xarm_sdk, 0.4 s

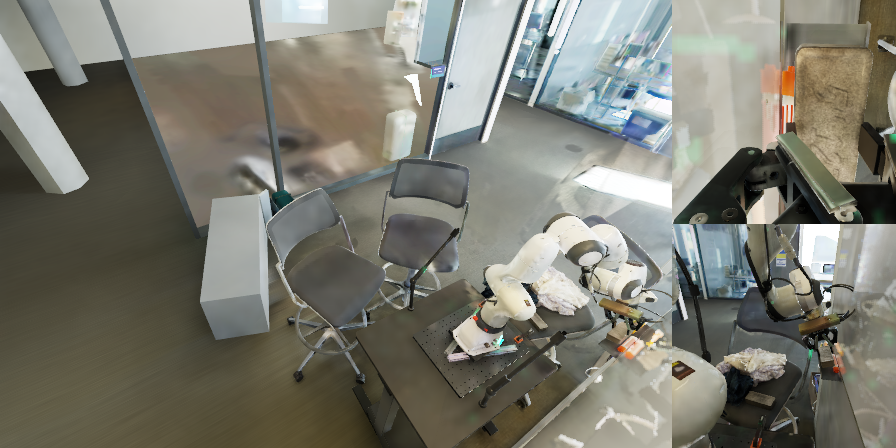R 466 -292 190, 2 -37 -93, -8 93 -37, 50. Camera -1005 -416 1484, 33 67 -66, 90 -44 0
arm.set_servo_cartesian([466.1, -291.8, 190.2, -158.5, -0.4, -175.5])
arm.set_gripper_position(482)

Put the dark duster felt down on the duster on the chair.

arm.set_servo_cartesian([436.2, -228.5, 185.8, -163.0, 0.4, -178.6])
arm.set_gripper_position(93)
